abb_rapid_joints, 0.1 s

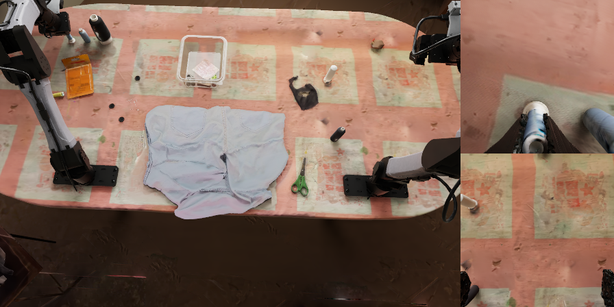R joints -14 77 99 -84 -6 -12, 275 -514 306, 47 -1 -88, -1 -100 1, 94. L joints 18 136 118 -48 4 8, 534 632 57, 40 6 -91, 17 -99 1, 14. Camera -266 -6 962, 35 1 -94, 4 -100 0
T_ROB_R: MoveAbsJ [-13.7,77.1,99.0,-84.2,-5.6,-12.3], vmax, fine, tool0;
T_ROB_R: g_MoveTo 94.0;
T_ROB_L: MoveAbsJ [18.3,135.8,117.9,-47.9,3.6,7.6], vmax, fine, tool0;
T_ROB_L: g_MoveTo 13.6;

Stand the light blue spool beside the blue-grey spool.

T_ROB_L: MoveAbsJ [18.5,136.7,117.3,-46.8,4.1,8.5], vmax, fine, tool0;
T_ROB_L: g_MoveTo 9.4;
